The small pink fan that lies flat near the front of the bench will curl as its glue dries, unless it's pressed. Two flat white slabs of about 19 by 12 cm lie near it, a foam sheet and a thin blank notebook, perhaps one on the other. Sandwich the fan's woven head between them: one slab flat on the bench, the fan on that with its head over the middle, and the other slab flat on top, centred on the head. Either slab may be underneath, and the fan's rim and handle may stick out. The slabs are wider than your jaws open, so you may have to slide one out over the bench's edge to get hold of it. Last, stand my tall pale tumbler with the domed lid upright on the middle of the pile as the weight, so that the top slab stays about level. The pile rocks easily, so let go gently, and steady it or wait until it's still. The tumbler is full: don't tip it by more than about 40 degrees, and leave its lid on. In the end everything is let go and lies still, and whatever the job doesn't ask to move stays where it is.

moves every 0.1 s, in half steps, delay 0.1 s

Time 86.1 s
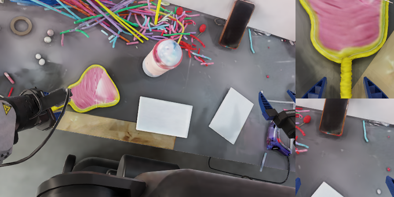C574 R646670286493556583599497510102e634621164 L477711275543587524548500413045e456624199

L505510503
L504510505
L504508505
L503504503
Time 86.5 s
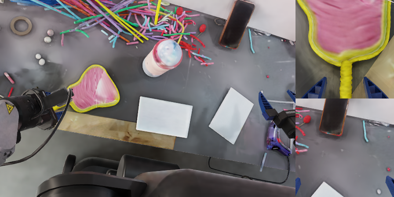C574 R646670286493556583599497510102e634621164 L478713275543587524548500412045e456625199

hold
hold
hold
L500500500500500500460
L500500500500500500460
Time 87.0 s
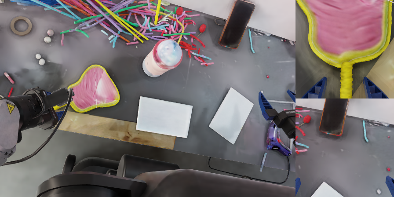C574 R646670286493556583599497510102e634621164 L478713275543587524548500413038e456625199

L500500500500500500469
L500500500500500500489
hold
hold
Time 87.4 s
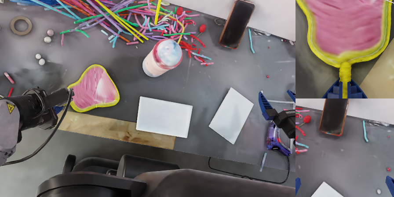C574 R646670286493556583599497510102e634621164 L478713275543587524548500413005e456624199

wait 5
L500472497
L502444496
L525446492500512500496
L552462487500524500496
L556474489500524500496
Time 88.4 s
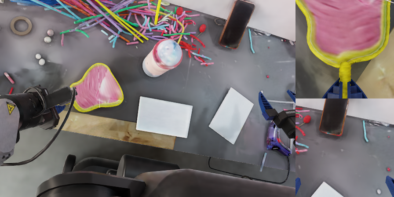C574 R646670286493556583599497510102e634621164 L484704274545587521542500409005e454623198

L560486490500526500496
L567494492500530500496
L564496492500526500496
L564496495500524500496
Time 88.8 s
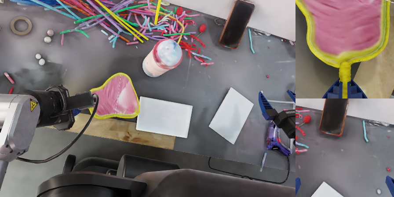C574 R646670286493556583599497510102e634621164 L495702272548587513527500404005e454623201

L570498495500526500496
L575496498500528500496e495510546
L574498500500526500496e495510552
L574500503502526499496
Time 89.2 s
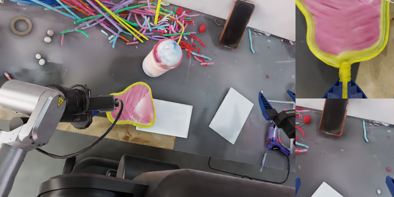C574 R646670286493556583599497510102e634621164 L509702272549587504509499400005e455626208

L575502501502524499496
L551502501500514500496
L551502504500514500496e504506544
L559504504500518500496e507506557
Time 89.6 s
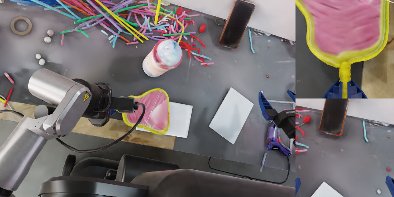C574 R646670286493556583599497510102e634621164 L521702272550587498495500400005e457630217

L563502506500520500496
L549502505500514500496
L535514504500508500496
L524522500500506500496e506500529
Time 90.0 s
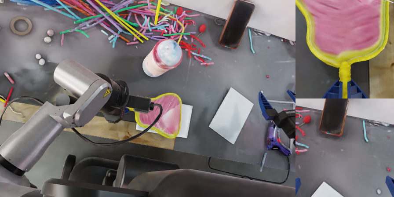C574 R646670286493556583599497510102e634621164 L533704273549587492484500401005e460632227

L518522500e501498528
L513518500498506501496
L513514500
L511510501
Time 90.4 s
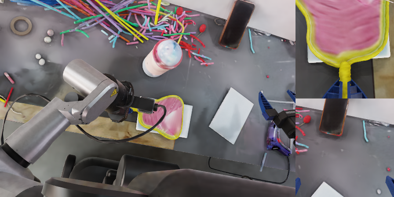C574 R646670286493556583599497510102e634621164 L536708274548587491481500402005e462632230

L507510499500502500496
L507508499
L508506501500502500496
L508508501e499498514
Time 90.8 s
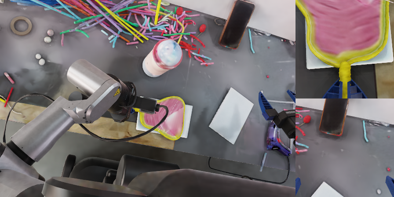C574 R646670286493556583599497510102e634621164 L537709274548587490480500402005e463633232

L507508502500502500496e498496513
L502504499
hold
hold
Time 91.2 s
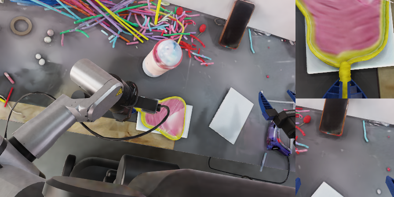C574 R646670286493556583599497510102e634621164 L539710274548587490479500402005e464633233

hold
hold
R499508496492500507460 L499500498500500500540
R498518494488502513460 L499500498500500500540
R500524494482502519460 L500500500500500500530
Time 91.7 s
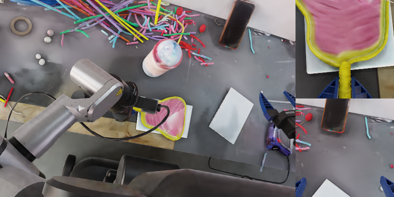C574 R645672285490559580599503510070e636621166 L538710274548587490479500402035e463633233

R498532491477502522470 L500500500500500500510
R501530492476502521482 L489480502
R501532492476504524494 L476458505
R500528494479502521500 L469440511500496497500
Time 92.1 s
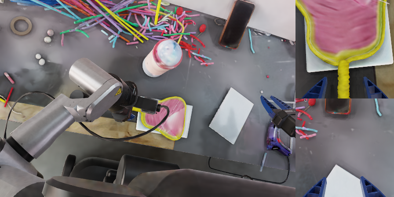C574 R643679283480570569597522506040e642620171 L536706274548587489479500402044e461631233

R502526493480502517500 L471434509500494494500
R499522496483502514500 L474440507500492494500e455466500
R498522494483502517500 L478438506500488494500e455464494
R498522494483502517500 L484436506501486492500
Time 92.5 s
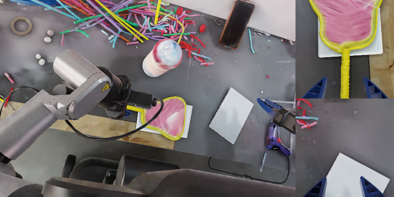C574 R643683281472575559594535500040e647620177 L532693275552585492485500401044e453626232

R500520494483502514500 L487440506501486492500
R499512498491500508500 L488464505500492494500
R500510500492500507500 L491472505500494494500
R497512497492500509500 L493470504499492496500
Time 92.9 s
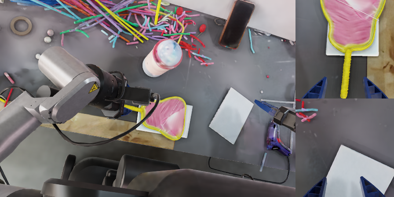C574 R643687280466578553591542496040e649620181 L530684275557582495492500400044e448621229

R500510497494500508500 L491470505500492497500e479476497
R500510497494500505500 L493474504500494497500e480478499
R499508498494500505500 L494480502
R499506498495500504500 L497484503500496497500
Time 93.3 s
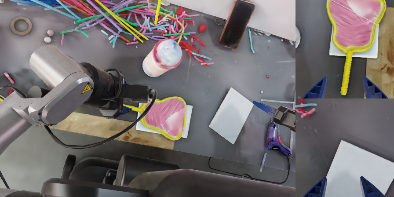C574 R643688279463578550589546494040e650620184 L529679276559581497496500400044e445618228

R500504500497500503500 L496488501
R499504498497500503500 L496490501502496499500
R499504498497500503500 L495488504
R499504498497500503500 L495488504500498497500
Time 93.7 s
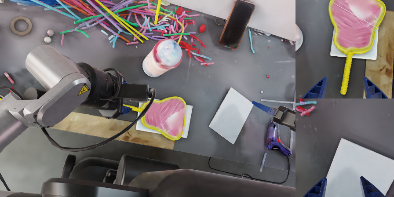C574 R642689279461579548588548493040e651620185 L528677276560580499498500400044e444617227

R500502500497500503500 L497488503500496497500
L497494503
L498498504
L498500504
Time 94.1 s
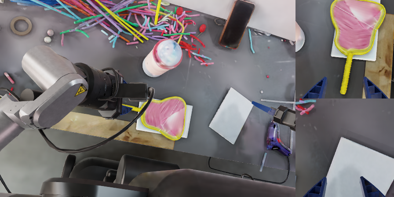C574 R643690279460579547587548492040e651620186 L528675276561579500500500400044e443616226

L498500504
L498500504
L498500504
L498500504
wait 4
R491514521
R484528540
R475534556
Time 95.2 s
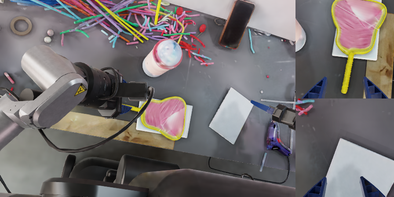C574 R641692282461579547587548492040e650622190 L528675276561579500500500400044e443616226

R474536559
R474534559
R476538555
R476544555
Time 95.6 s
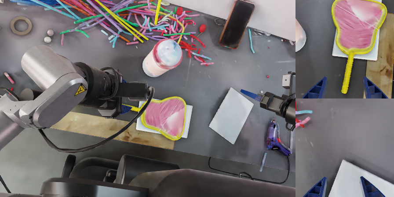C574 R638699292461579547587548492040e648625200 L528675276561579500500500400044e443616226

R480536544
R488536523
R497544508
R493532485
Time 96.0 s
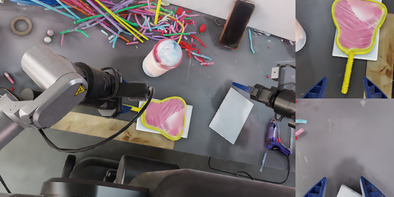C574 R635708299461579547587548493040e645627207 L528675276561579500500500400044e443616226

R488510471
R485502449
R485502436
R484502432
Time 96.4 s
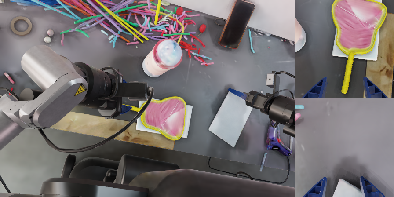C574 R632709292460579547587549493040e643628202 L528675276561579500500500400044e443616226

R485502434
R485502434
R485502431
R484504429
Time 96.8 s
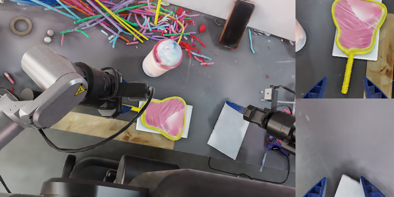C574 R629709279460578548587548493040e641628188 L528675276561579500500500400044e443616226

R484504429
R491486455498504504500
R497468481500508506500
R506458482504516510500
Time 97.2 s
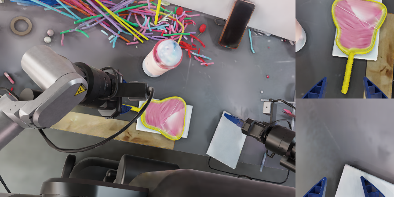C574 R626707270460578548586550491040e639626178 L528675276561579500500500400044e443616226

R504462462506522516500
R506484437506528519500
R503498426506530519500
R504506449502520511500
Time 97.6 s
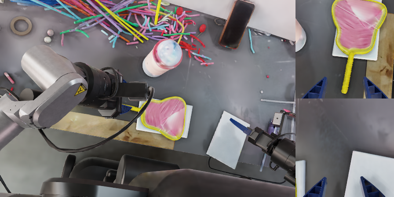C574 R626701261459569559575562479040e633623167 L528675276561579500500500400044e443616226

R504504449502518511500
R504498441506524516500
R507508447502520511500
R505506448502520511500
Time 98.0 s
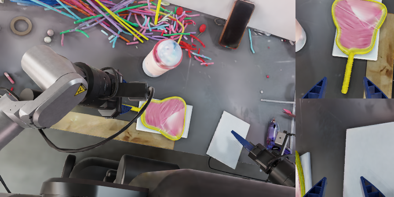C574 R626702251461564566566569472040e625620158 L528675276561579500500500400044e443616226

R503500439506526516500
R504508446500520513500
R505506448500520513500
R504500441506524516500e469482476
